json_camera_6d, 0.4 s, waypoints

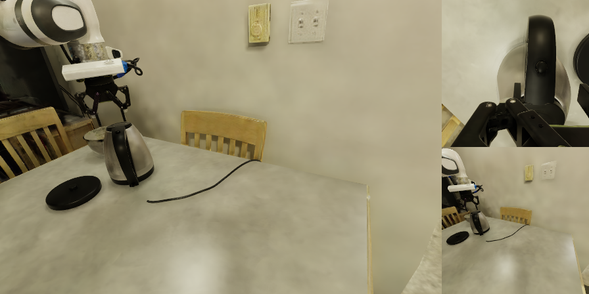R -334 -80 672, 8 88 46, -92 24 -30, 65. Camera 444, -7 -89 -46
{"arm": {"position": [-0.334, -0.080, 0.672], "rotation": [0.375, 0.405, -0.834, -0.924, 0.238, -0.300], "gripper": 0.065}}

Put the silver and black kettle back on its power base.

{"arm": {"position": [-0.327, -0.081, 0.672], "rotation": [0.366, 0.405, -0.838, -0.928, 0.231, -0.294], "gripper": 0.065}}
